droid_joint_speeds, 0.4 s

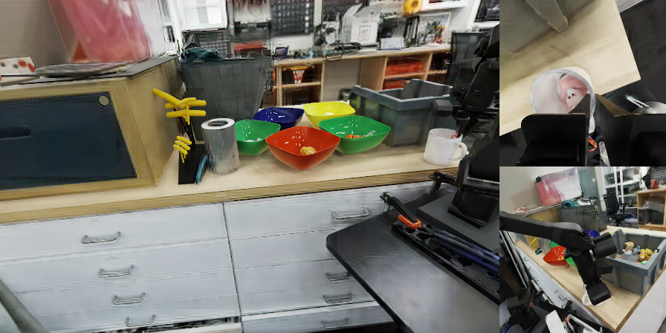R joints -55 89 62 -56 -5 -10, 175 -228 89, 12 -5 -99, -70 -71 -6, 5. Camera -187 571 393, 82 -32 -48, -40 -91 -8

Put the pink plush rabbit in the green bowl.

[0.00, -0.02, 0.07, -0.08, 0.00, 0.00, 0.75]
